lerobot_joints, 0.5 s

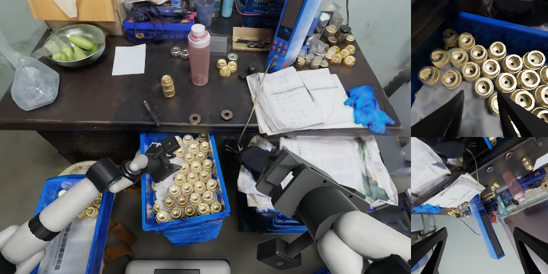R joints 45 68 126 -142 27 -40 -88, 275 -263 287, 77 -2 -63, 33 86 38, 89. L joints -13 34 -37 -124 14 53 -22, 448 -30 -51, 36 -62 -70, -88 -48 -2, 43. Camera 139 -118 619, 52 -1 -86, -1 -100 1
{"right_j1.pos": 45.3, "right_j2.pos": 68.2, "right_j3.pos": 125.6, "right_j4.pos": -142.2, "right_j5.pos": 26.8, "right_j6.pos": -40.4, "right_j7.pos": -87.7, "right_grip.pos": 99, "left_j1.pos": -13.4, "left_j2.pos": 34.0, "left_j3.pos": -37.4, "left_j4.pos": -123.9, "left_j5.pos": 13.8, "left_j6.pos": 53.3, "left_j7.pos": -22.4, "left_grip.pos": 48}

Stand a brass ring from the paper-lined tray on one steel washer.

{"right_j1.pos": 45.3, "right_j2.pos": 68.2, "right_j3.pos": 125.6, "right_j4.pos": -142.2, "right_j5.pos": 26.8, "right_j6.pos": -40.4, "right_j7.pos": -87.7, "right_grip.pos": 99, "left_j1.pos": -6.1, "left_j2.pos": 25.0, "left_j3.pos": -37.2, "left_j4.pos": -120.0, "left_j5.pos": 12.5, "left_j6.pos": 55.7, "left_j7.pos": -10.5, "left_grip.pos": 49}
